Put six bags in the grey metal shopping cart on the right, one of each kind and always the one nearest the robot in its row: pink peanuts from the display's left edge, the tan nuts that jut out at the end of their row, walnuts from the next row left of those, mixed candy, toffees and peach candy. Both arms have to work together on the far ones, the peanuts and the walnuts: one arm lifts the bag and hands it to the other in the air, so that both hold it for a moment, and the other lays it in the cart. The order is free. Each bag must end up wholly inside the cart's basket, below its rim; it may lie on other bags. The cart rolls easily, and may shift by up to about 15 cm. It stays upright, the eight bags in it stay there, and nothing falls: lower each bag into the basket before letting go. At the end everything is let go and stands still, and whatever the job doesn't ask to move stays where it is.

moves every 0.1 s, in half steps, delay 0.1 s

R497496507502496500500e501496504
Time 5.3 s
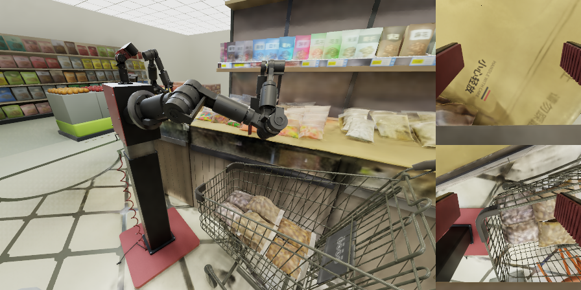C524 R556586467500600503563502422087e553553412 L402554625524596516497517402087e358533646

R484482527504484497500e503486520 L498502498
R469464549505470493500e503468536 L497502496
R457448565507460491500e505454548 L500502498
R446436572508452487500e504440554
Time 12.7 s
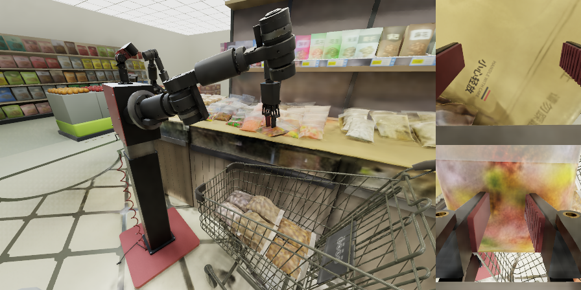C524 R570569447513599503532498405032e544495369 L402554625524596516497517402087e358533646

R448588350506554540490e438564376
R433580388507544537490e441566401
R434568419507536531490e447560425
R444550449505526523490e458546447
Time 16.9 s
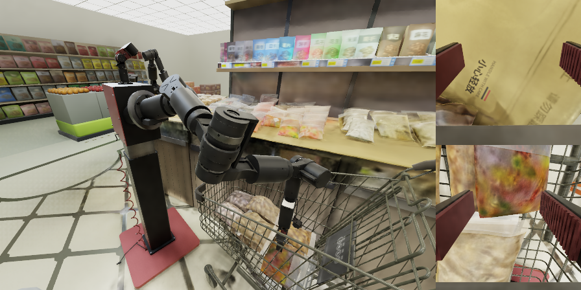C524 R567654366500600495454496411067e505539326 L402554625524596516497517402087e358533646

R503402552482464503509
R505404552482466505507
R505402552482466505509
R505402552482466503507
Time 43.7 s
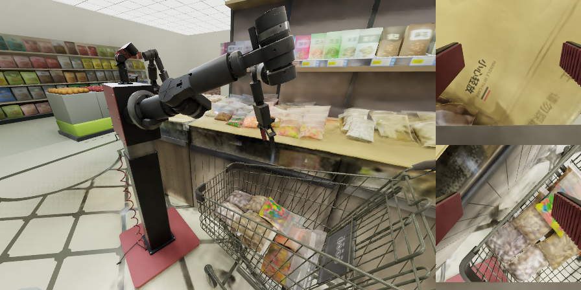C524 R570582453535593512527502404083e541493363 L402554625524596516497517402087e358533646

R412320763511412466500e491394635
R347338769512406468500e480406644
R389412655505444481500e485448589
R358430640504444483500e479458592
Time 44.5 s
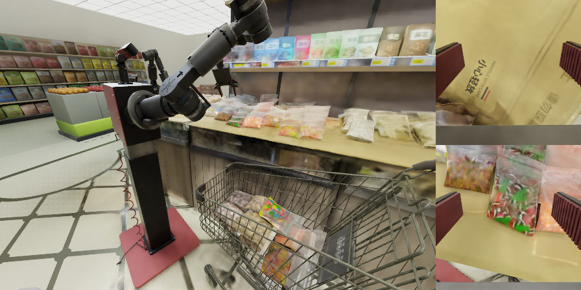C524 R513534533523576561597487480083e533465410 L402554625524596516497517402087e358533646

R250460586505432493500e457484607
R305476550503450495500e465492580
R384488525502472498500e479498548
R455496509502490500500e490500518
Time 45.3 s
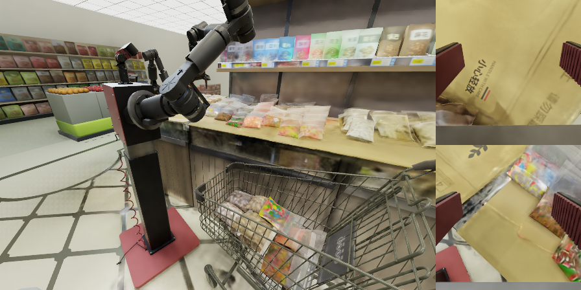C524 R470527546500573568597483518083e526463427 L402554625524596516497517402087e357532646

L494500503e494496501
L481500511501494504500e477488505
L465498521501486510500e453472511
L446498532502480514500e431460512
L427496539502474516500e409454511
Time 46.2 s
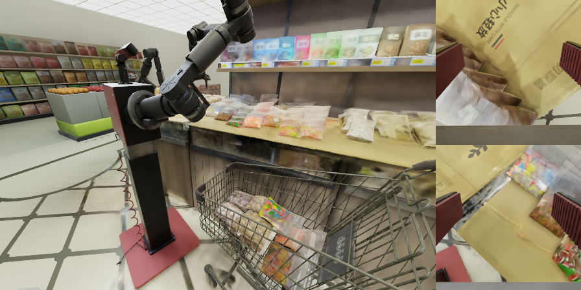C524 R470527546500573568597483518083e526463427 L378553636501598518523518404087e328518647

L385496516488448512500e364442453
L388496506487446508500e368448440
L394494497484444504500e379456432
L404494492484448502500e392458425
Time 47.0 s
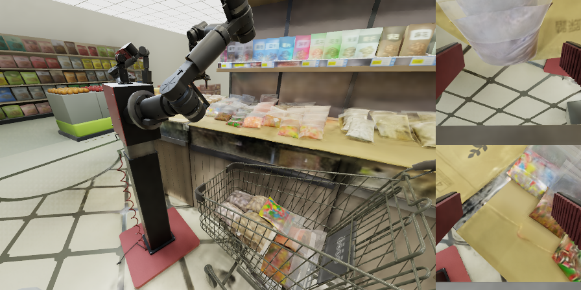C524 R470527546500573568597483518083e526463427 L338552635491599491582502442087e283500622

L477498495497484496500e475492469
L492500497e490496489
hold
hold
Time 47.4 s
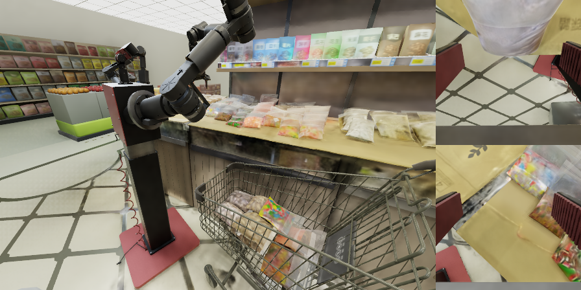C524 R470527546500573568597483518083e526463427 L335552634493599489586501448087e278499617

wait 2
L500512498
L502522498
L499526496
L499528496
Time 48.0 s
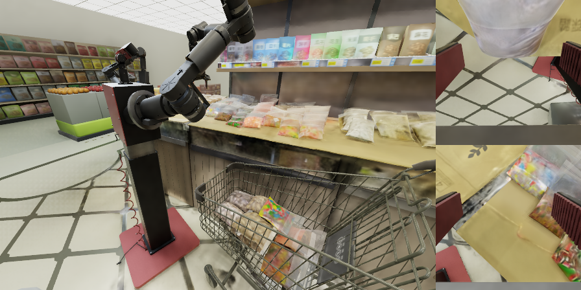C524 R470527546500573568597483518083e526463427 L336555634493599489586500449087e277499616

L499528496
L499528496
L500526498
L500526498
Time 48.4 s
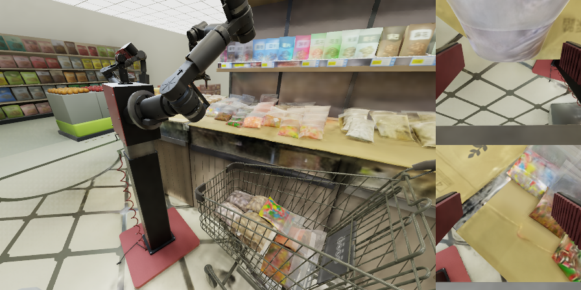C524 R470527546500573568597483518083e526463427 L336561632493599489586500448087e275500613

L499528496
L499528496
L499528496
L499528496
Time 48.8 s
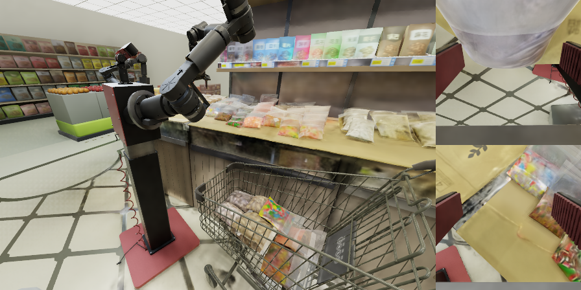C524 R470527546500573568597483518083e526463427 L336566632493599489586500448087e274501612

L500528498
L500526498e496490488
L500514498498500500460e499488492
L498504498498500502460
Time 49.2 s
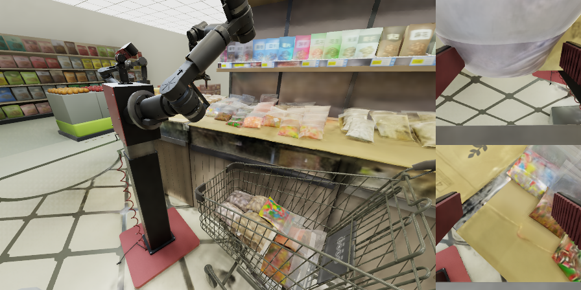C524 R470527546500573568597483518083e526463427 L336572631494599489585499448083e272501610

L500500500500500502460
L500500500500500500460
L502500500500500498460
L502500500500500498470
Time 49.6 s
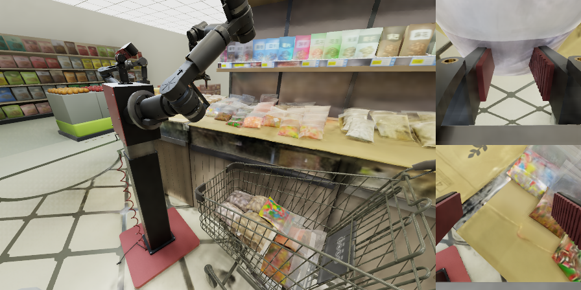C524 R470527546500573568597483518083e526463427 L335572632493599489585501448030e273500610

L502500500500500500471
L502500500500500500471
L502500500500500500471
L505462491
L508424483
L529422465
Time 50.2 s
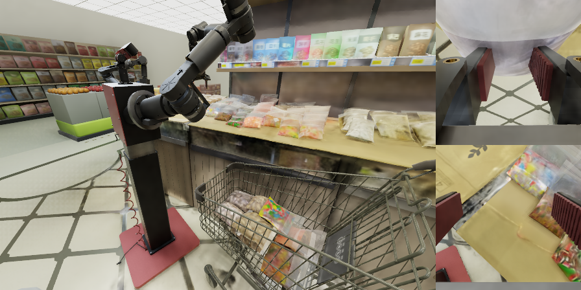C524 R470527546500573568597483518083e526463427 L336567630493599488586500449030e274499611

L549432450
L557438443
L557440443
L560440441
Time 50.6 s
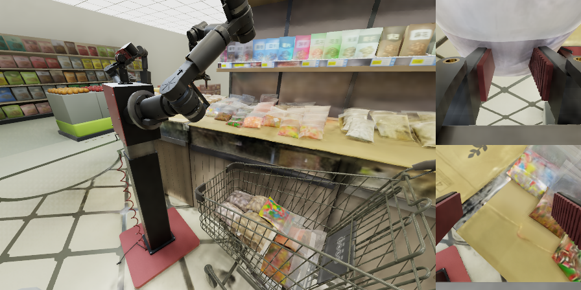C524 R470527546500573568597483518083e526463427 L346552620493599489587500450030e282496620

L558442441
L535466465498506498490e522446497
L508492489e505470491
hold
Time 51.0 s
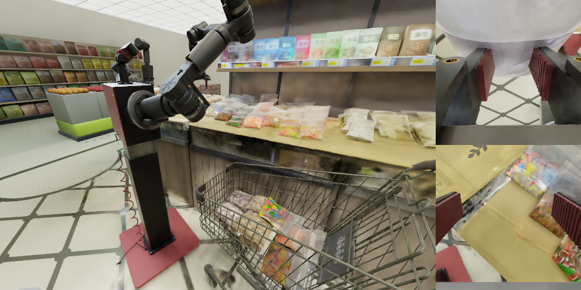C524 R470527546500573568597483518083e526463427 L355543611494599489585499448030e291490627

hold
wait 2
L506502499e500500500
L522506501495494495490e506516511
L543512502486486490490e512540527
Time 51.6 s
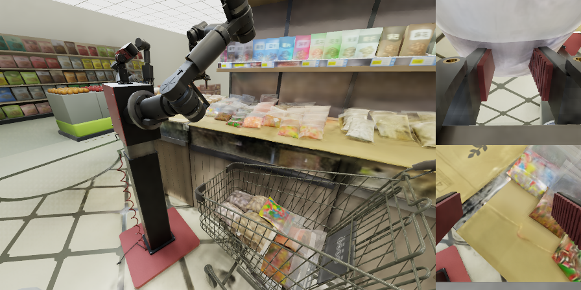C524 R470527546500573568597483518083e526463427 L356543611494599487586498450030e293491628

L567518501480482485490e524558541
L591520499475478483490e542572551
L612518494471476484490e563580558
L629516485468476486490e585580558
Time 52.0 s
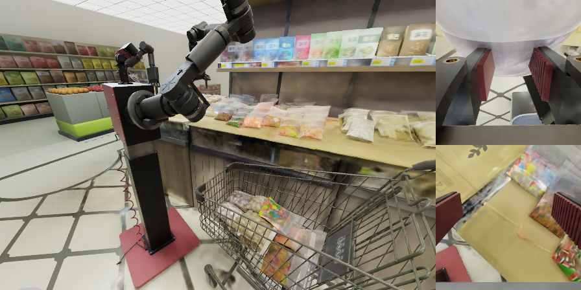C524 R470527546500573568597483518083e526463427 L371547611507596473592483465030e299501635

L650510472466480491490e606570551
L662504461467480497490e632556546
L672494445472482500490e652542535
L673482427479486505490e666520519
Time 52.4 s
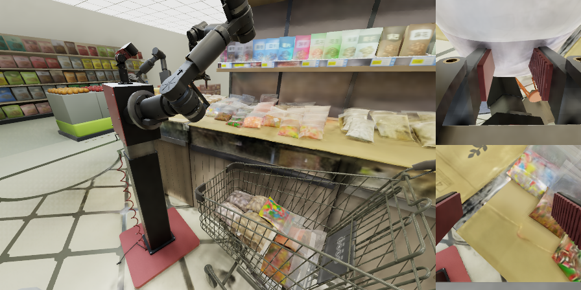C524 R470527546500573568597483518083e526463427 L407548604519586452596473491030e327515646

L671474413485488508490e676494501
L663470400492488511490e673472481
L650464392499488510490e662450463
L636462390505488509490e646434445
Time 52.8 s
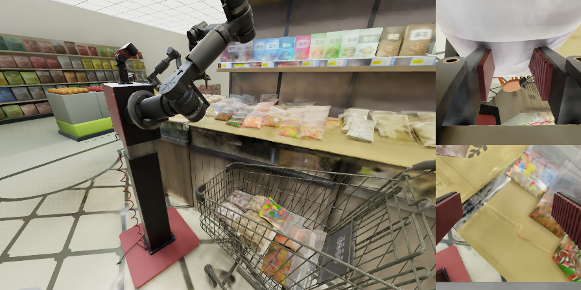C524 R470527546500573568597483518083e526463427 L437544588518583448598481504030e356513645

L618460392511488506490e626424433
L601460405515486504490e603422429
L583466415516488502490e581428428
L563472432514490500490e558438437
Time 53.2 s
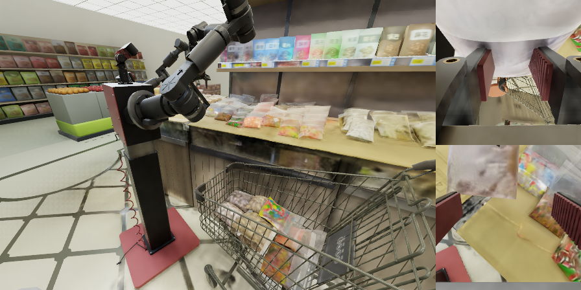C524 R470527546500573568597483518083e526463427 L463535566520588457598485515030e381498631

L546476451512492498490e537454450
L526486472508494497490e520472471
L508494489e505490491
hold
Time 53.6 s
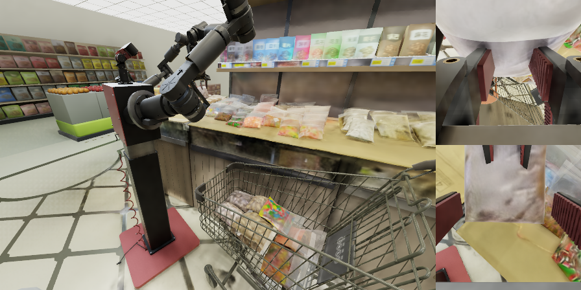C524 R470527546500573568597483518083e526463427 L469532559523590463597483518030e388491624

hold
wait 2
R498516516e498504514
R496546543e492510540
R492556546498502500500e488512546
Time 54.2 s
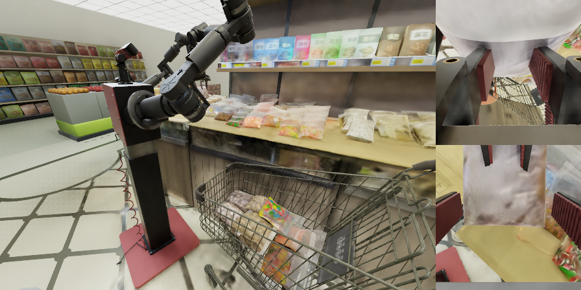C524 R470531550500573569597483518083e526464429 L469532559523590463597483518030e388490624

R495532523e492506527
R499508506
R500500500
hold
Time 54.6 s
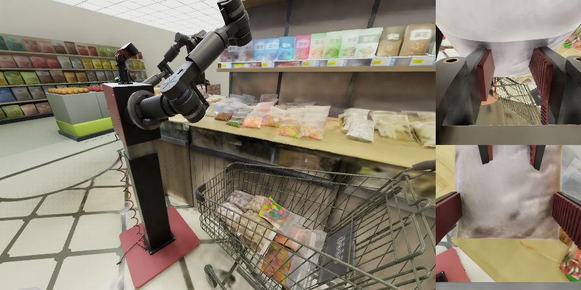C524 R470535553500574568597484517083e525465434 L469532559523590463597483518030e388490624

hold
R500502500500500500460
R500500500500500500460
R500500500500500500460
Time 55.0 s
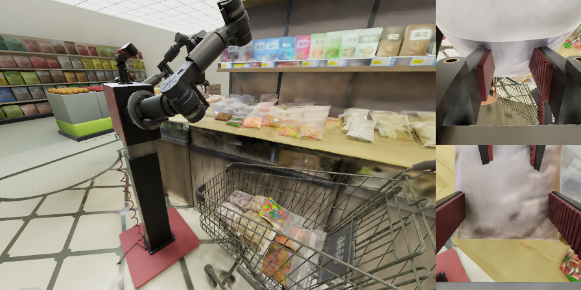C524 R470535553500574568597484517065e525465434 L469532559523590463597483518030e388490624

R500500500500500500460
R498500500500500500464
R498500500500500502470
R500500500500500500470
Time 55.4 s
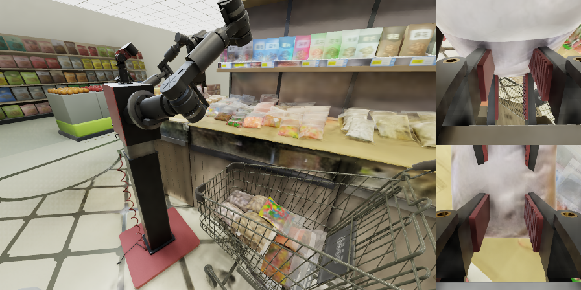C524 R470535554501573568597483517030e525465434 L469532559523590464597483518030e388490624

R500500500500500500470
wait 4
L502500500500500500537
L500500500500500500537
L500500500500500500533
L498502502500502502514
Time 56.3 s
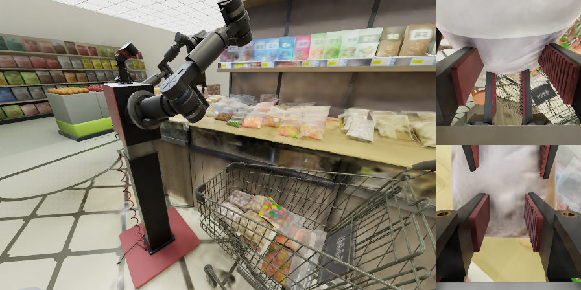C524 R470535553501574568597484517030e525465434 L470532559523590463597483519058e388490624

hold
hold
hold
hold
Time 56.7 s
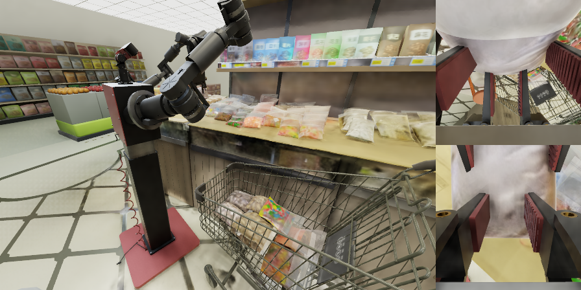C524 R470536553500574568597484517030e525465434 L470532559523590463597483519066e388490623

L490464516500500500511
L482426531500500500512
L478416542500498500517
L475418548500496500511
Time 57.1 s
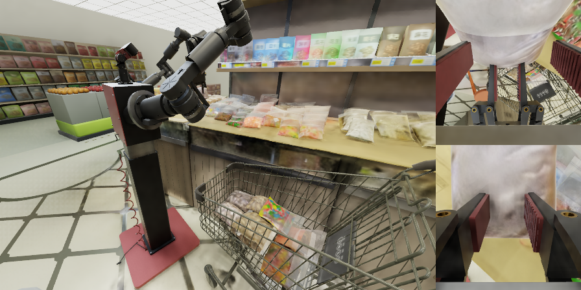C524 R470535553500574568597484517030e525465434 L467523564523590463597483519076e387486622

L472428557500492498507
L469434563498490498500
L468438569500490500500
L466440572500488500500
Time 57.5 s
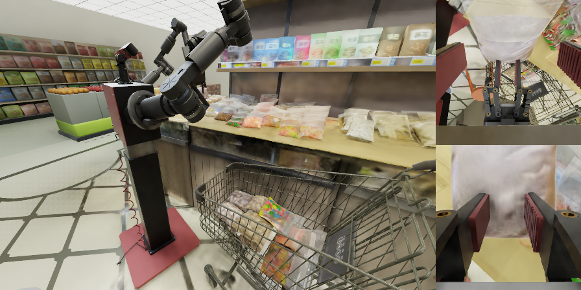C524 R470535553500574568597484517030e525465434 L460506577525590464596483524084e382480621

L466440570500488498500
L466440572500490498500
L466440570500490500500
L466442570498488500500
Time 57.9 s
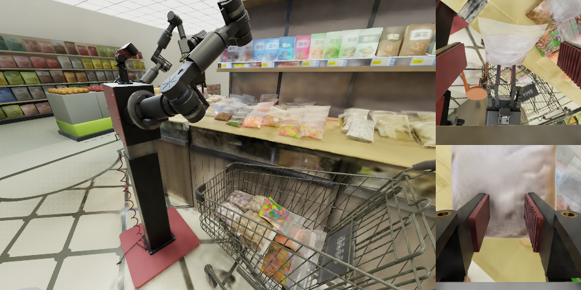C524 R470535553500574568597484517030e525465434 L453496591528590466594483530084e378475620

L481466539498492500500
L495488509
hold
hold
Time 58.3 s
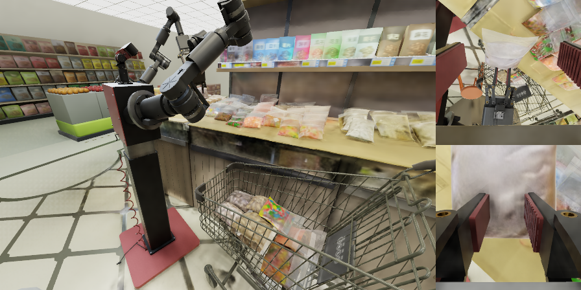C524 R470535553500574568597484517030e525465433 L450490598529590467592483535084e377471617

hold
R514502496e505500493
R552502480497508496490e517504477
R605506459493516493490e530508457
R652510432487520492490e545514433
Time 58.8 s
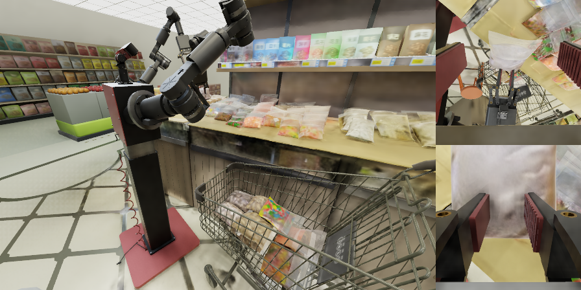C524 R477536550504575566597482514030e527466430 L450490598529590467592483535084e377471617

R684518401482526490490e552522412
R701530366479532493490e555530393
R704540329473534496490e555542375
R693552295467534499490e547552366
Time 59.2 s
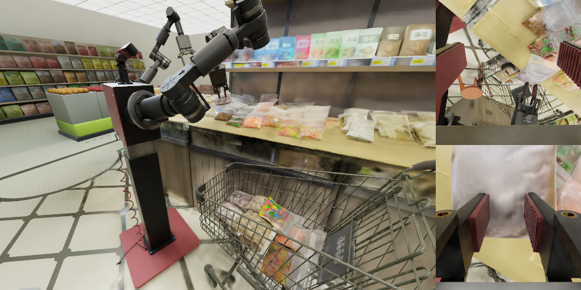C524 R521542522523584549597475497030e538472407 L450490598529590467592483535084e377471617

R665566268464534503490e536564357
R629576247463532511490e523574353
R590582239462528518490e509584351
R548584241463526522490e494588359
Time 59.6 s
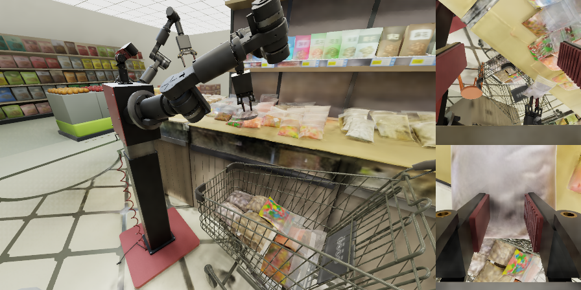C524 R550557470526595518596477483030e543486379 L450490598529590467592483535084e377471617

R509582252465522525490e482590371
R478574273468516529490e469588383
R457564302472512530490e463582400
R444552336478510529490e460574419
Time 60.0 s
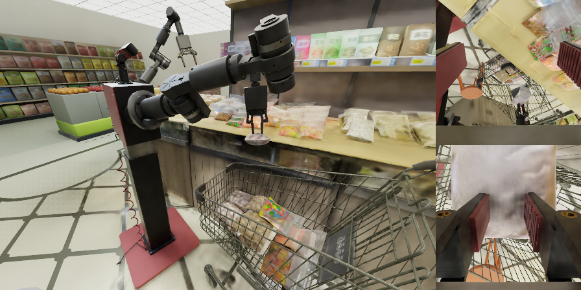C524 R547573423508599492597491476030e539503355 L450490598529590467592483535084e377471617

R443540373483508525490e463562437
R453528410488504518490e469546456
R471516450494502511490e482528474
R487506482e493510491
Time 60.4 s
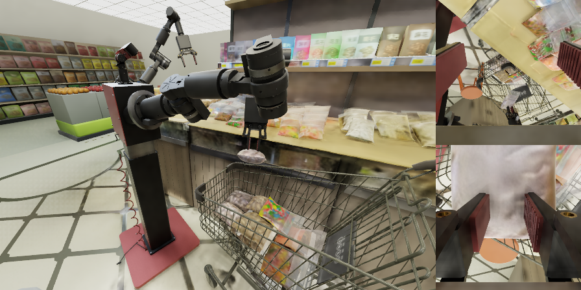C524 R538579404495598483596501473030e533513345 L450490598529590467592483535084e377471617

R495502497
hold
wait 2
R506514501504504499490e493510491
R523554507512514496490e473536469
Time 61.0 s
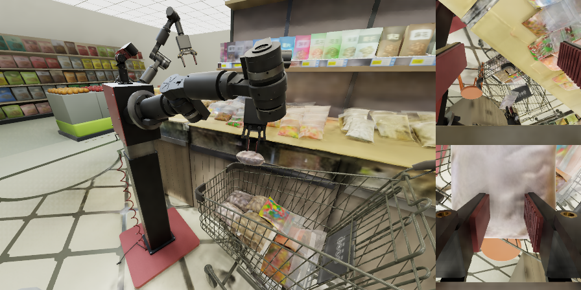C524 R538579403493598484596502473030e531515343 L450490598529590467592483535084e377471617

R544604510521526493490e448570447
R555646506527534490490e420600435
R556676498529538488490e396620436
R542686494526534486490e381626448
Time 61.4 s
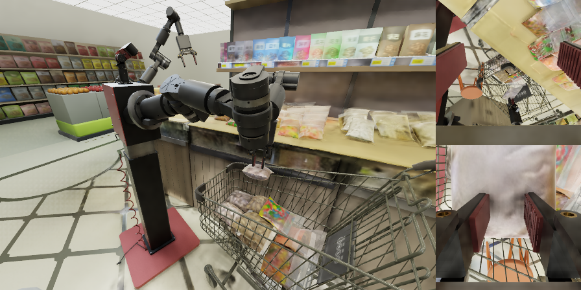C524 R548603405499600500590501456030e520530334 L450490598529590467592483535084e377471617

R521684495522528485490e376620465
R499662504518520487490e382604483
R485624510513514490490e405580498
R483574510507508495490e442548502
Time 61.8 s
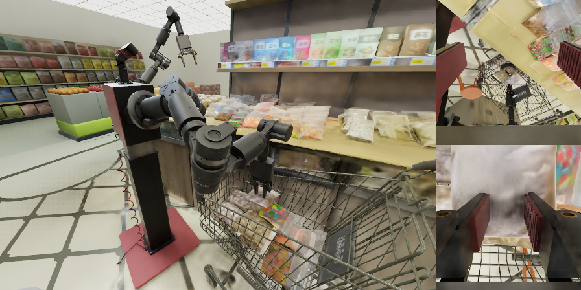C524 R552641405511598515580500439030e496552327 L450490598529590467592483535084e377471617

R491530505e476520501
R498506502
hold
hold
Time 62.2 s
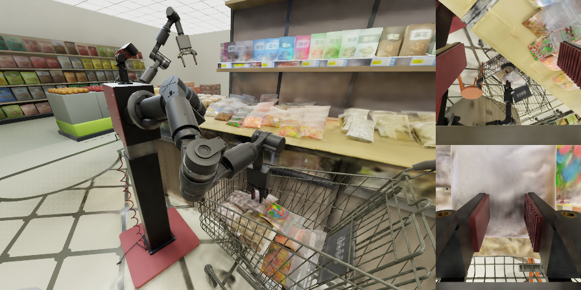C524 R550644406512598517579501439030e490557327 L450490598529590467592483535084e377471617

hold
R500512500
R500524500
R500528500
R498528500
R500520500
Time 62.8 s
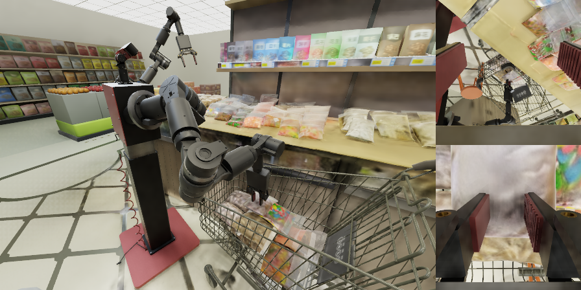C524 R551648406513598517579500439030e490559328 L450490598529590467592483535084e377471617

R498510500500500500533
R498504500500500500533
R498502500500500500529
R500500500500500500511
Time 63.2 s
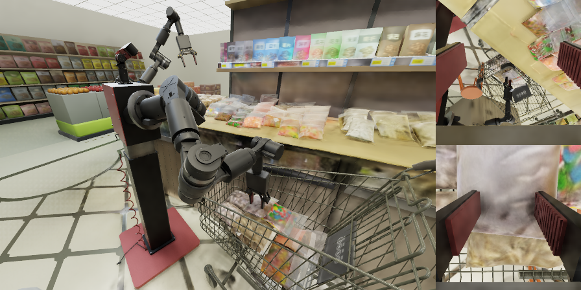C524 R551651406513598517579500439055e489560328 L450490598529590467592483535084e377471617

hold
hold
hold
R498458502498496500500
R498414502498494500500
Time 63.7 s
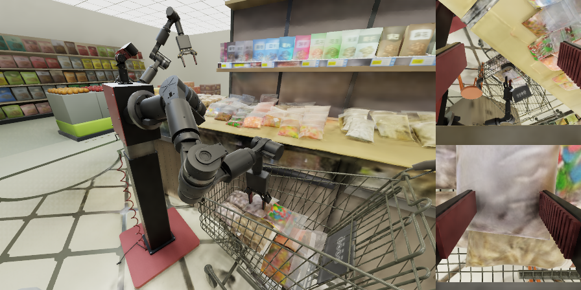C524 R551649406512598517579500439061e491558328 L450490598529590467592483535084e377471617

R501398510492482503508e566438495
R498400516488474504508e594434507
R499398520486468504512
R497400521486468504508
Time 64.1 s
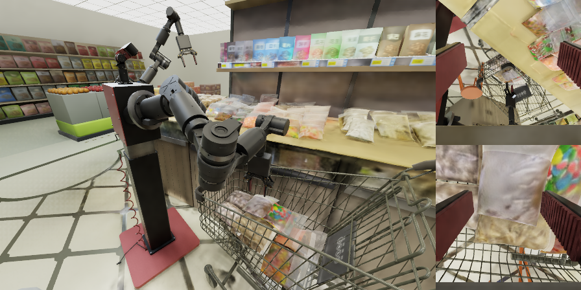C524 R549627408506599511588500453069e506546329 L450490598529590467592483535084e377471617

R499398522486468504511
R499398522486468504508
R499398522486468504511
R499398522486468504508
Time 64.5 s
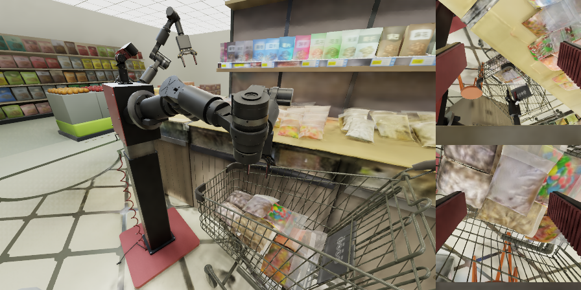C524 R548609412502600503596499472078e522534335 L450490598529590467592483535084e377471617

R502440514492482501506
R503482506
hold
hold
